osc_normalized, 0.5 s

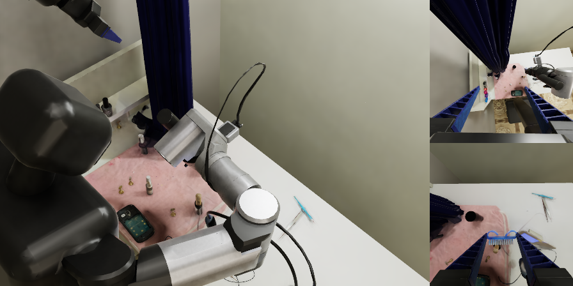R 450 -31 148, 50 5 -87, 3 -100 -4, 65. L 344 219 539, 58 -9 -81, -15 -99 0, 103. Camera -113 -574 1208, 45 45 -77, 71 -70 0

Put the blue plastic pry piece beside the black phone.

[-0.360, 0.267, -0.061, 0.022, -0.004, -0.060, 0.51, 0.000, 0.000, 0.000, 0.000, 0.000, 0.000, -1.00]
